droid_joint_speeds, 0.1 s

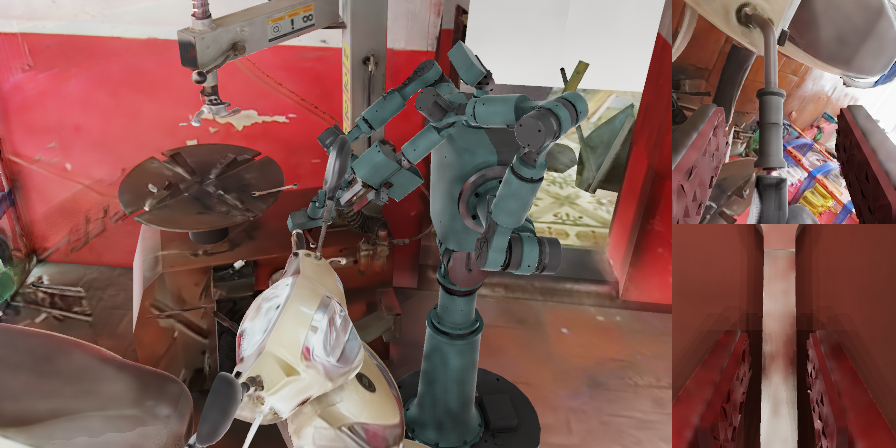R joints -36 102 37 65 133 4 -20, 378 -617 -180, 15 -56 -82, -96 -27 1, 18. L joints -99 78 40 -124 48 -46 -6, 317 182 440, 71 -4 -70, 67 34 66, 36. Camera 492 1561 1334, -8 -82 -56, -99 10 0

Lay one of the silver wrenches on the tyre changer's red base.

[0.00, 0.00, 0.00, 0.00, 0.00, 0.00, 0.00, 0.69, 0.00, 0.00, 0.00, 0.00, 0.00, 0.00, 0.00, 0.58]
